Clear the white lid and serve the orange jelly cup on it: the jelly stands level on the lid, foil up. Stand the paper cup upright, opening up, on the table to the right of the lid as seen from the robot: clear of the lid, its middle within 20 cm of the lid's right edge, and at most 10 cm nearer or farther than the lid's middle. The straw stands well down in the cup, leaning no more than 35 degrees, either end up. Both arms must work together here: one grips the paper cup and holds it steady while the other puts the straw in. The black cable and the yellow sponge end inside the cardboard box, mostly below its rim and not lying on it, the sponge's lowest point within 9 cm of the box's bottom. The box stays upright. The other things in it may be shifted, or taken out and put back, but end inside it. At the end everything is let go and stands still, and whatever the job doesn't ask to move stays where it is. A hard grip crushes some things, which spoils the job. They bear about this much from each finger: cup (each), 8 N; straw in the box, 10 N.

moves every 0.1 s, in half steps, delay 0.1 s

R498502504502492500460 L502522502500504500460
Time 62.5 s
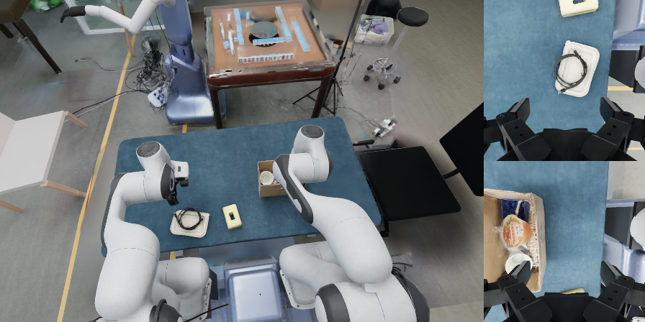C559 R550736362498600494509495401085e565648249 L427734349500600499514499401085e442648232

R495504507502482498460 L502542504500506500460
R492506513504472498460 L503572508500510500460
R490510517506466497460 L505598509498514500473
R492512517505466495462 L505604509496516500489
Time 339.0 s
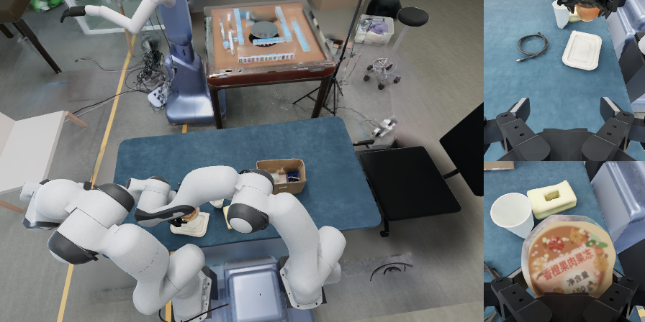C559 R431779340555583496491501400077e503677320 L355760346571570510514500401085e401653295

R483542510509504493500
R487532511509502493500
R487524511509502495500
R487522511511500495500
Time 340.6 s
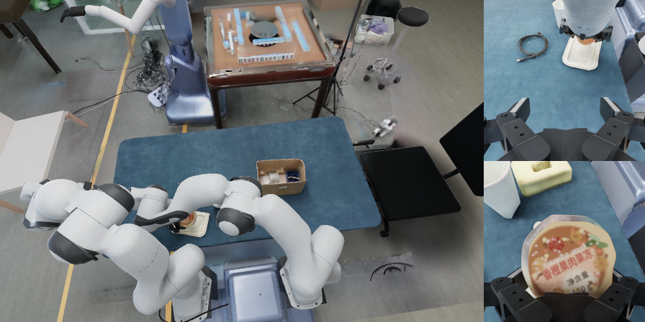C559 R427794338557582495489501401077e495689320 L355760346571570510514500401085e401653295

R497496512508500497500
R497498508508500497500
R500498504
R502498502
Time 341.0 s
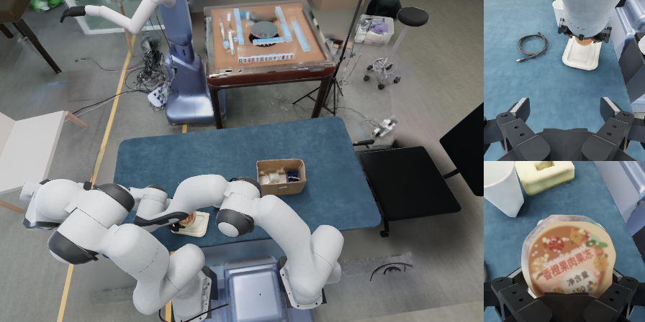C559 R426794340557582498489505401077e495690320 L355760346571570510514500401085e401653295

R504498500
R504498502
R504498502
hold
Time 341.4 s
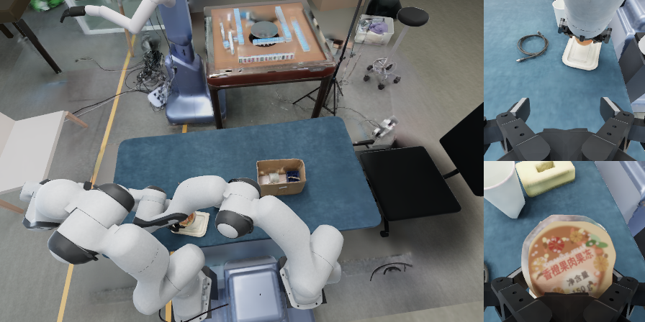C559 R427794340558581499489506401077e494690319 L355760346571570510514500401085e401653295

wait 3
R500510498
R500520498
R500530498
R500534500500498500500
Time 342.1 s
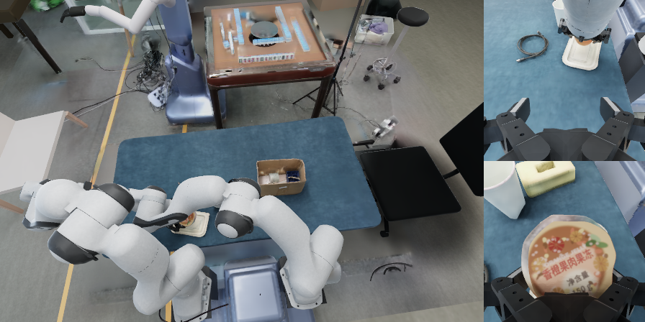C559 R427795340559581498489506401077e494691320 L355760346571570510514500401085e401653295

R496534502
R492526501
R490524503
R488522503
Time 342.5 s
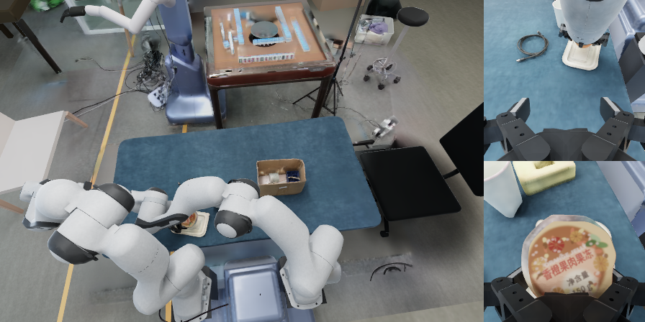C559 R428799340560580498490505401077e493693320 L355760346571570510514500401085e401653295

R488520503
R488520501
R488522501
R490518501
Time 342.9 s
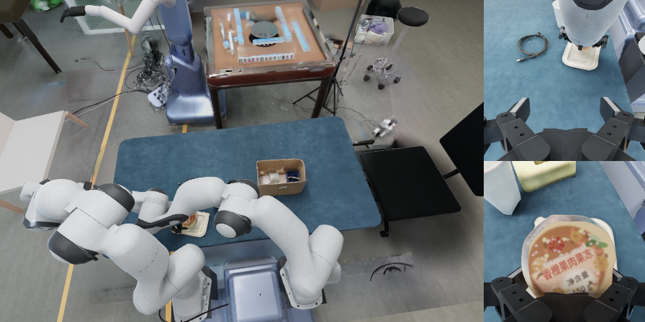C559 R428800340560580498490505401077e493694320 L355760346571570510514500401085e401653295

R490514503
R490510503
R490508503
R488508503502500504508
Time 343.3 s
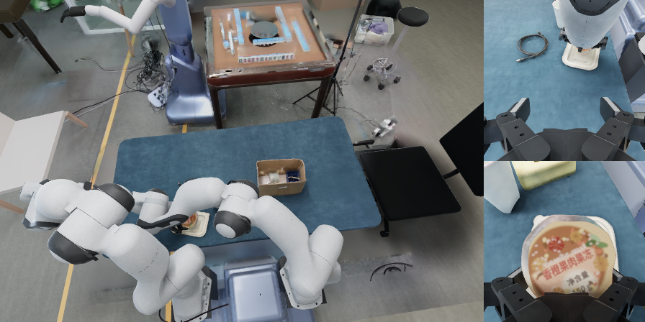C559 R428801340560580498490505401077e493695320 L355760346571570510514500401085e401653295

R488508501502500502508
R492506501502500502507
R494506499
R496506498
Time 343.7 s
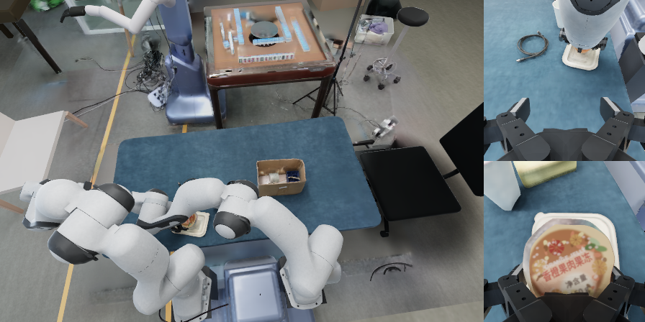C559 R427802340559580499490506401084e492695320 L355760346571570510514500401085e401653295

R498506498
R500504500
hold
hold
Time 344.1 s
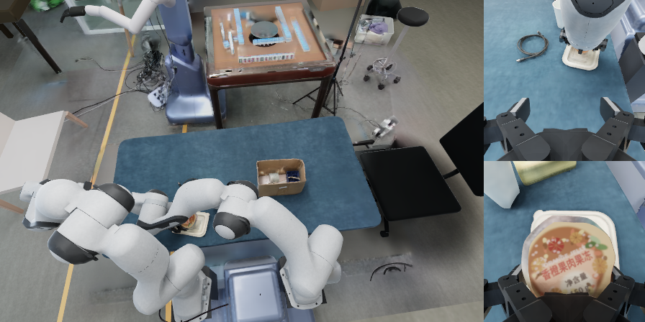C559 R427802340559581499490506401084e492695319 L355760346571570510514500401085e401653295

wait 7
R494498499
R486498500
R476490501
R468484500
R462462500
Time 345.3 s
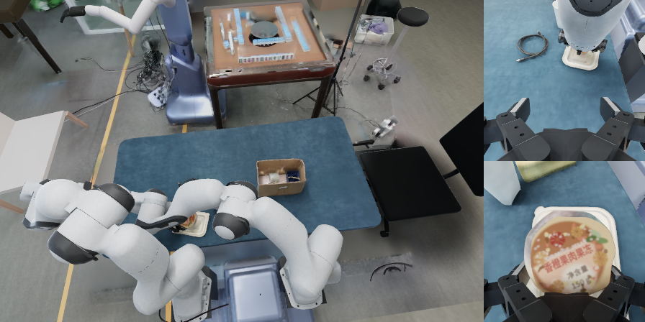C559 R423801341558581499489507401084e491697318 L355760346571570510514500401085e401653295

R458444499
R464410500
R470382501
R489362505494494499500
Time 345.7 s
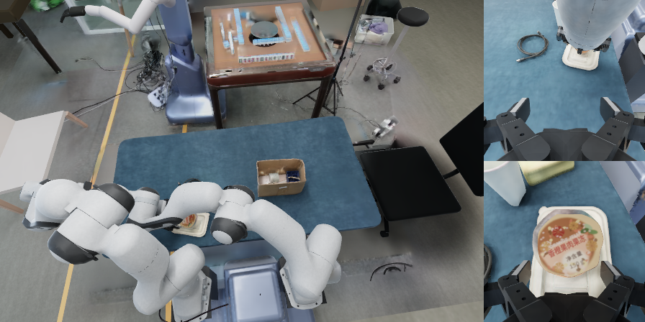C559 R418791341559581500488509401084e490698316 L355760346571570510514500401085e401653295

R505348507492490501500
R548364520488476503481
R585380528483464504481
R613416531484460502483
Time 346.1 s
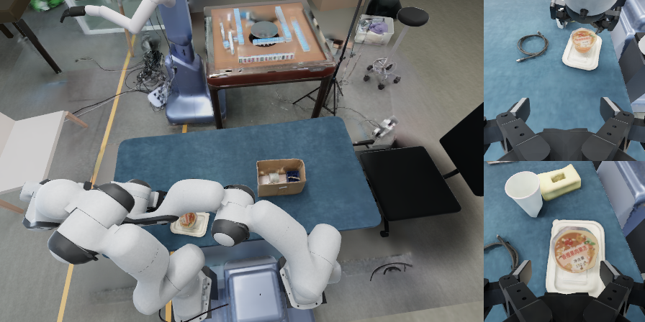C559 R418772344556582504497507400068e493689315 L355760346571570510514500401085e401653295

R627444531483458504500
R626466525488462503500
R626476521488460503500
R624476521490458503500
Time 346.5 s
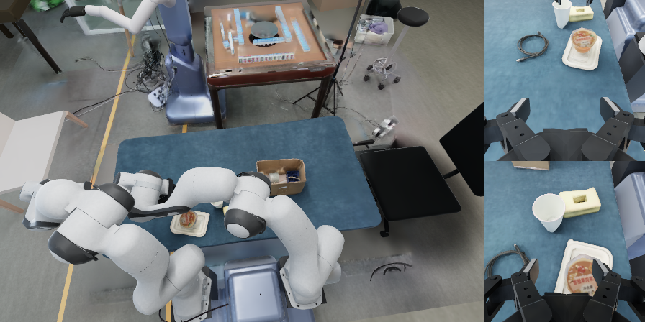C559 R431765351553585508514500401066e505672316 L355760346571570510514500401085e401653295

R617476520491460505500
R616472524493460505500
R618470526493458505500
R614472525495458505500
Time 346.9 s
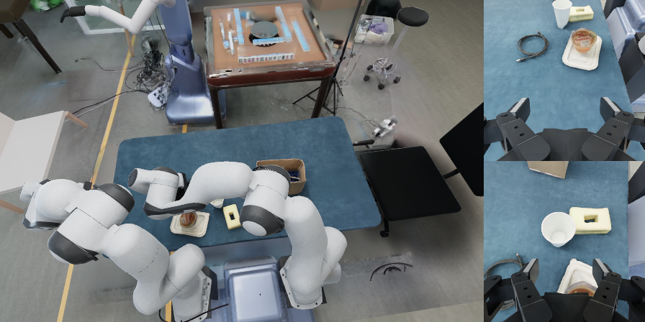C559 R445761356547587512534495406066e519658313 L355760346571570510514500401085e401653295

R616472528495458505500
R618472528495458505500
R614474525496460504500
R616474524496460504500
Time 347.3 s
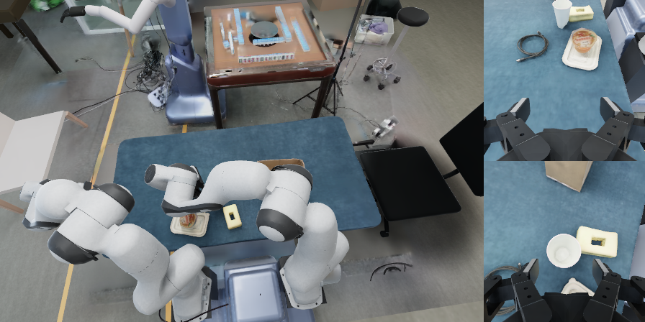C559 R456758361542589517549494413066e530650308 L355760346571570510514500401085e401653295

R616476522493460505500
R613478519493462505500
R615478519493464505500
R617478518491464507500
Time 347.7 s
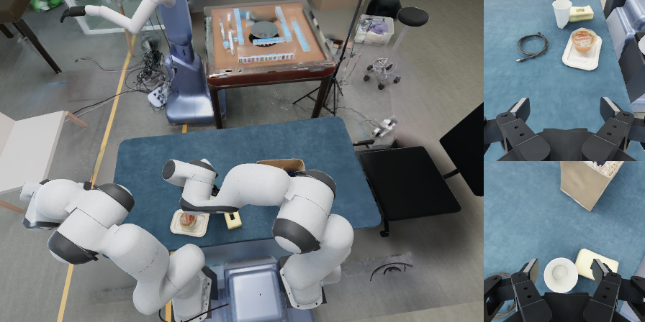C559 R468754367536591523565493425066e540645299 L355760346571570510514500401085e401653295

R611480513489466507500
R613482513489466507500
R613482513489466507500
R606486510489466507500
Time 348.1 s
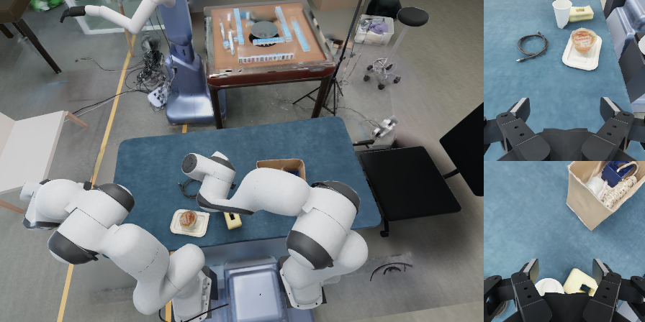C559 R483750374528593525579492440066e549641289 L355760346571570510514500401085e401653295

R607490512489466509500
R607496512489464509500
R603500512489466509500
R603504512489466509500
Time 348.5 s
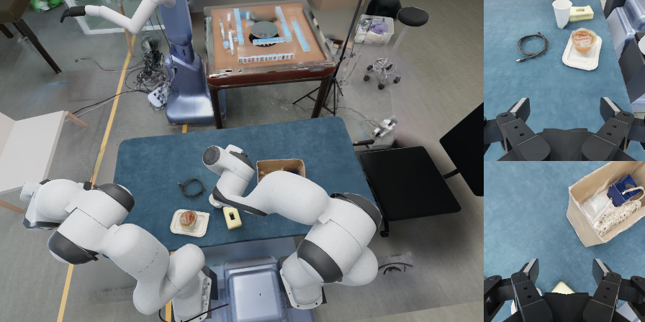C559 R495748378522594525588492453066e555640283 L355760346571570510514500401085e401653295

R603508514489466509500
R597510513491468509500
R597516513491466511500
R597518513489466511500
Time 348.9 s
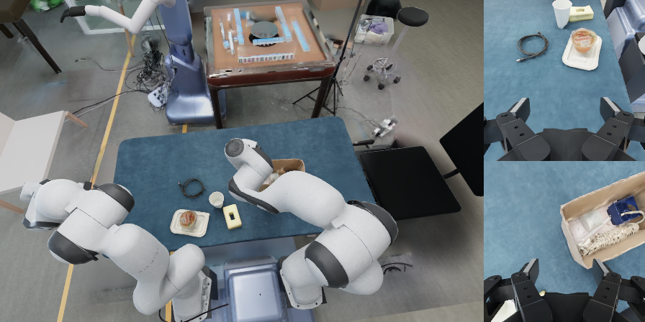C559 R509748385514596524596493472066e561640280 L355760346571570510514500401085e401653295

R593520513489466511500
R593522515491466511500
R591522515491466511500
R587522512491466511500
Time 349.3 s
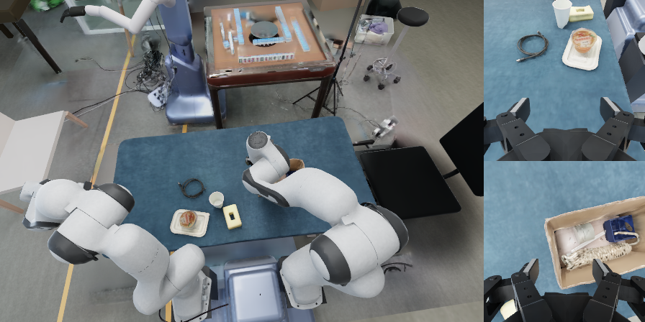C559 R521750390508597521599495487066e564640280 L355760346571570510514500401085e401653295

R577530509491470509500
R564536505493476509500
R548540502495480507500
R536542500495484507500
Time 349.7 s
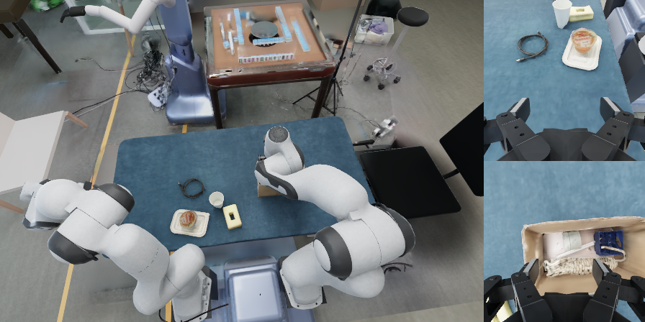C559 R532752394502598519600498501066e566640282 L355760346571570510514500401085e401653295

R525538497495488505500
R515538494495492505500
R509538491496496504500
R505538491
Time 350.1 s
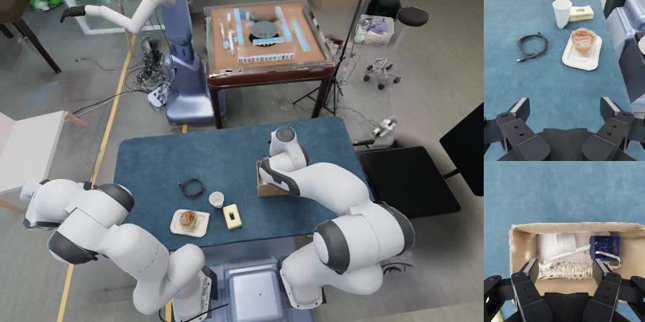C559 R535756395501598518600498505066e566640284 L355760346571570510514500401085e401653295

R505538489
R507538489
R509538489
R509534489
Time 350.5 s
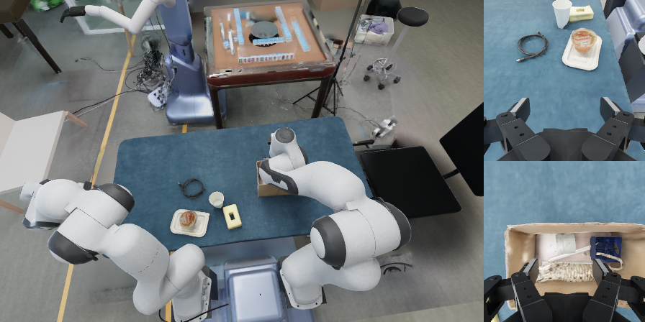C559 R536759396501598518600498505066e565640286 L355760346571570510514500401085e401653295

R508528487
R506522487
R504518486
R504516484
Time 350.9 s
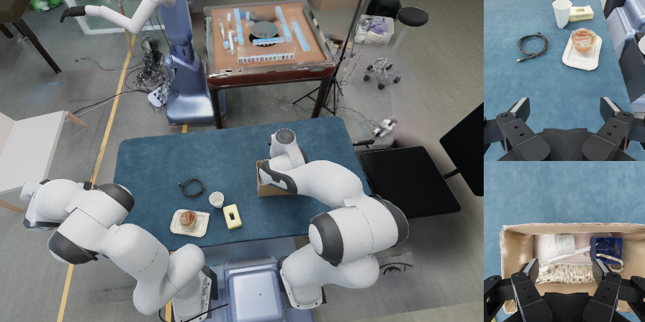C559 R536760396501598518600498505066e564640288 L355760346571570510514500401085e401653295

R504514484
R506514487
R505508491
R505504495
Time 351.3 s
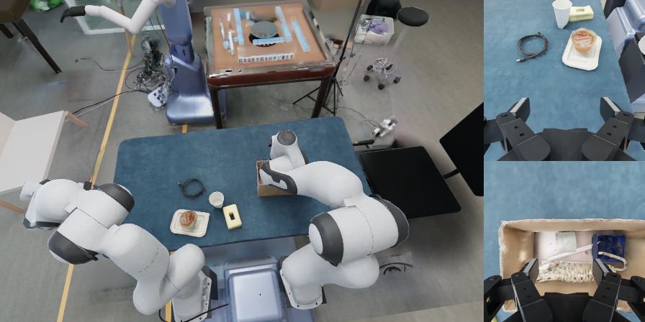C559 R536762394500599517600499506066e564640288 L355760346571570510514500401085e401653295

hold
hold
R500496500
R498496500
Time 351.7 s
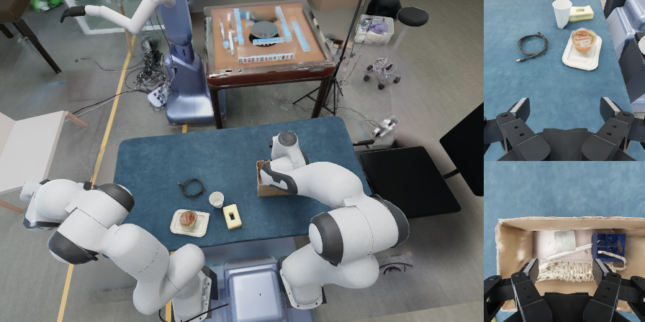C559 R537762394499599517600500506066e564640288 L355760346571570510514500401085e401653295

R498496500
R498496500
R498496500
R498496500
R498496500
R498496500
R498510502500498500500
R500526504502496500500
R499556508502492498500
R501586510500490498500
R503610512500488496500
R504622517498488496500
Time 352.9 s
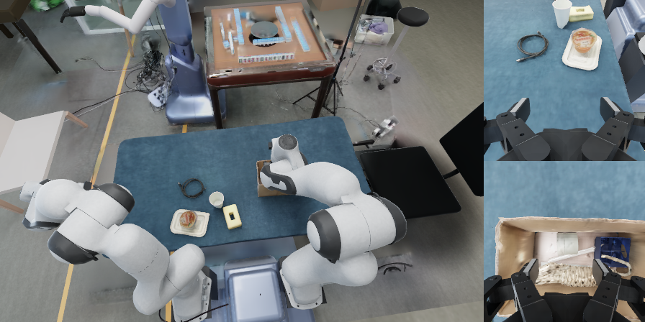C559 R536769395497598519599500511066e562641293 L355760346571570510514500401085e401653295

R506618519499490494500
R506610519499492494500
R504598519498496496500
R500586518
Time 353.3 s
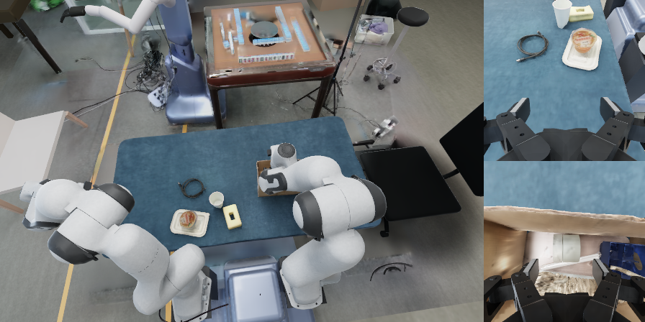C559 R537784396498598519599499514066e556643305 L355760346571570510514500401085e401653295

R496576518
R494566519
R496554518
R498548518
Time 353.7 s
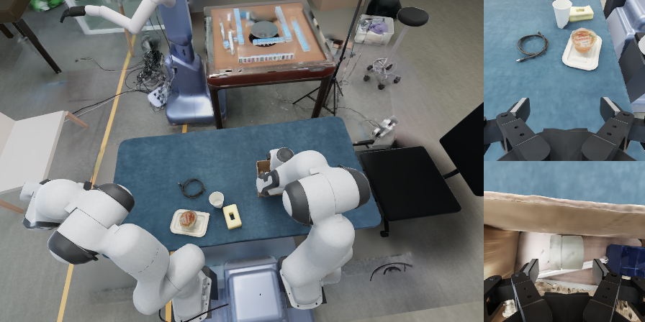C559 R536792396498598519599499515066e551646313 L355760346571570510514500401085e401653295

R500542518
R500540516
R498534516
R498534514
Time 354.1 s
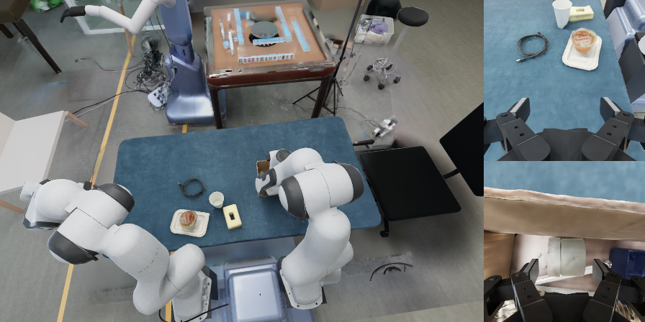C559 R537795397498598519599499515066e550648317 L355760346571570510514500401085e401653295

R498534514
R498536514
R498534514
R499530512
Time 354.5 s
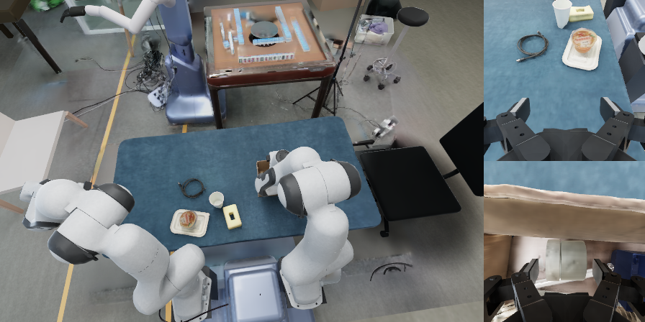C559 R537798398498598519599499515066e549649319 L355760346571570510514500401085e401653295

R497524512
R497520510
R497518510
R497516510
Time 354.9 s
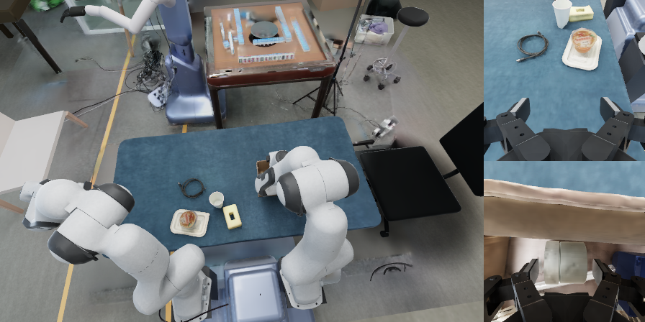C559 R537799398498598519599499515066e548650321 L355760346571570510514500401085e401653295

R497516508
R499514506
R500508504
hold
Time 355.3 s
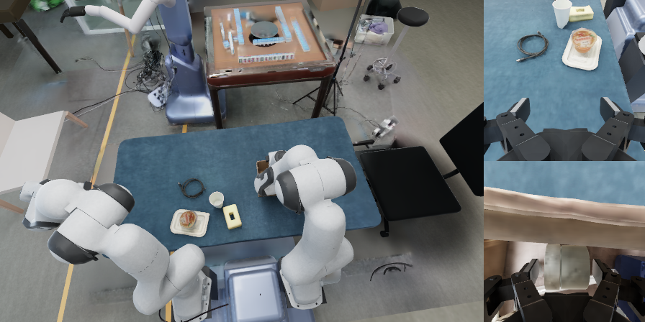C559 R536801399499598519599498515066e548651323 L355760346571570510514500401085e401653295

hold
R500494498
R500494498
R500494496
R500494496
R500494496
R500494496
R500494496
R500494496
R500496496500500500474
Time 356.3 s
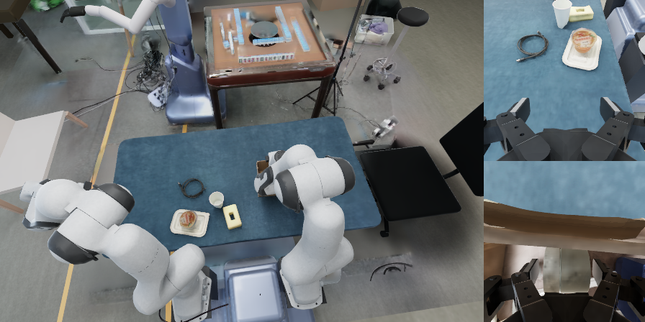C559 R536801400499598519599498515066e547652323 L355760346571570510514500401085e401653295

R500496496500500500474
R501498494498500500476
R501500494498500500491
R501502494
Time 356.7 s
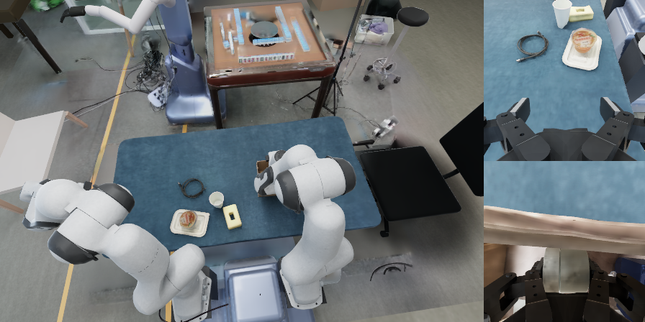C559 R536801400499598519599498515044e548651323 L355760346571570510514500401085e401653295

hold
hold
hold
hold
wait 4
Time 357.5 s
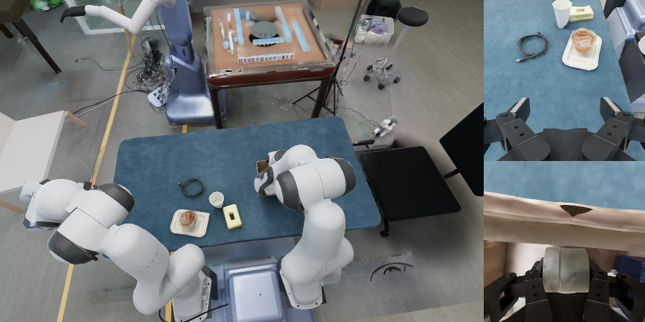C559 R536801399499598518599498515044e548651323 L355760346571570510514500401085e401653295

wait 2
R500488498
R500476496
R501450494
R501428492
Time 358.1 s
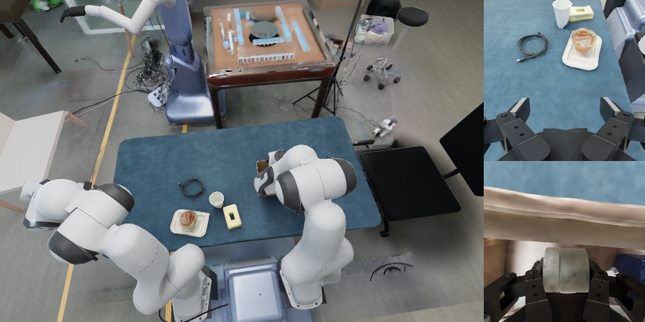C559 R536799398499599517599499515044e549650320 L355760346571570510514500401085e401653295

R499402490
R500386486
R498372484
R496366483
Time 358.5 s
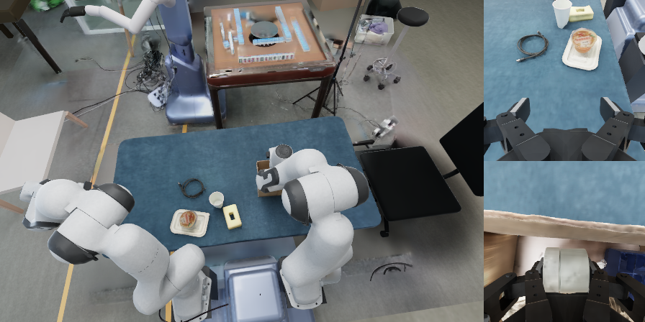C559 R537786398499599516599498516044e554645309 L355760346571570510514500401085e401653295

R494356485
R489350489
R475350493506502499490
R460352501506502499490
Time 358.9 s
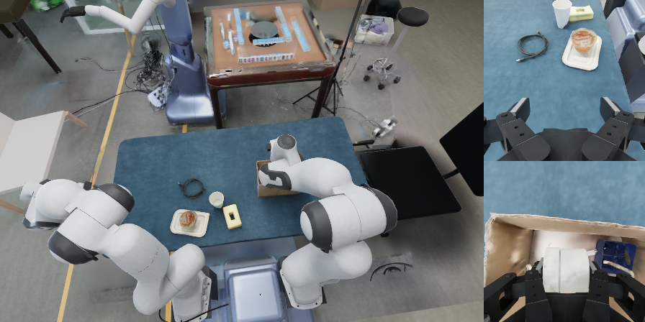C559 R535765395498599516599500516044e562641292 L355760346571570510514500401085e401653295

R433392508506502497490
R416432516504502496490
R405468521505502495490
R429492524503504494490
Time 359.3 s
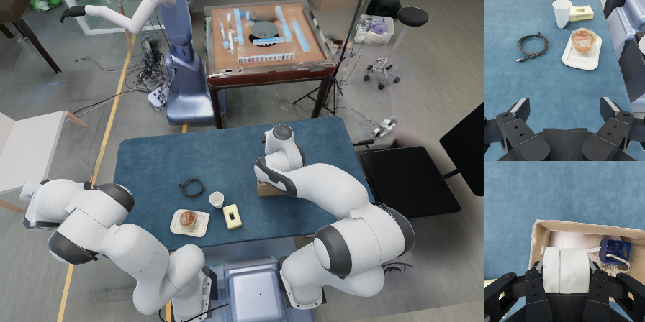C559 R525750393497598518599500517044e566640282 L355760346571570510514500401085e401653295

R428504528503504494490
R426508534500504496490
R411508536500504496490
R425506536
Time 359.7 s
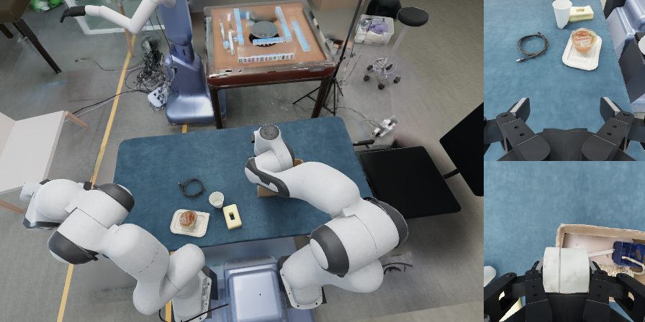C559 R515750394497598518599500517044e563640285 L355760346571570510514500401085e401653295

R417506535
R411506534
R401504535
R418506531
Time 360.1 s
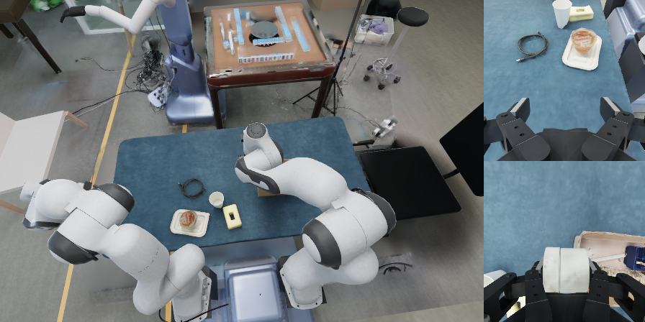C559 R503750395498598518599499517044e558640290 L355760346571570510514500401085e401653295

R416518532
R416532532
R416538532
R428562534
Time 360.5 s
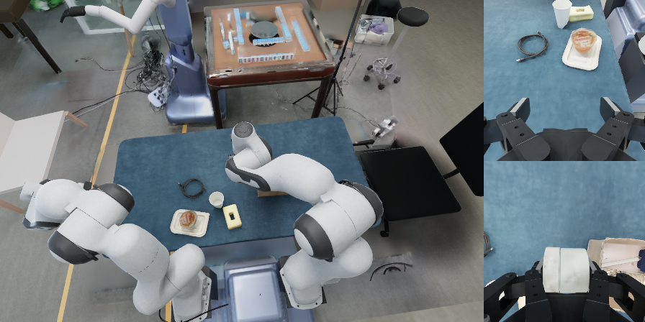C559 R493752396498599517599499517044e553641296 L355760346571570510514500401085e401653295

R444582534
R460580536506504501490
R472588535506504501490
R478592534506504499490
